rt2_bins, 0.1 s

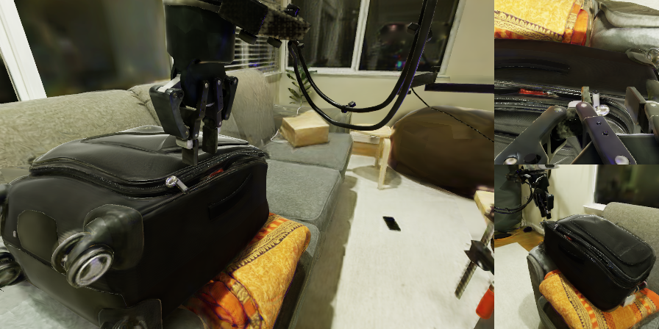R 586 174 468, 14 0 -99, -2 100 -1, 40. Camera 379 419 587, 44 -80 -41, -88 -48 -2

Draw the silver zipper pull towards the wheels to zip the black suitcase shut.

0 128 128 128 128 128 128 140
